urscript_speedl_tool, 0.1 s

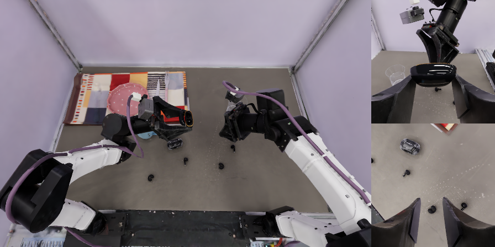R 133 611 280, -63 67 40, 69 25 68, 34. L 0 524 274, 97 -24 9, 9 0 -100, 54. Camera 801, 0 89 45, 100 0 0

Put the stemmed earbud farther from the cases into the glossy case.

speedl(in_tool([-0.073, 0.059, 0.037, -0.53, -0.31, 0.39]), a=5) # right
rq_move(157) # right
speedl(in_tool([0.000, 0.000, 0.000, 0.00, 0.00, 0.00]), a=5) # left
rq_move(155) # left
